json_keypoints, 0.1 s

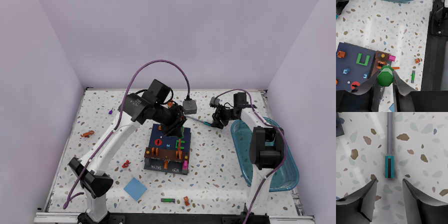R 494 -218 48, 30 69 -66, 91 -41 0, 41. L 282 -23 313, 0 -75 -66, -98 -14 16, 18. Camera -94 14 996, 56 1 -83, 1 -100 -1
{"right": {"points": [457.7, -300.2, 127.1, 466.1, -205.2, 48.1, 522.0, -229.9, 47.9]}, "left": {"points": [281.3, 66.8, 391.8, 263.1, -26.1, 315.7, 300.1, -20.6, 309.6]}}

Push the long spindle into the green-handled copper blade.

{"right": {"points": [457.7, -300.2, 127.0, 465.8, -205.0, 48.0, 522.3, -230.1, 47.9]}, "left": {"points": [277.0, 70.4, 393.2, 263.3, -21.6, 316.8, 283.2, -22.8, 317.1]}}
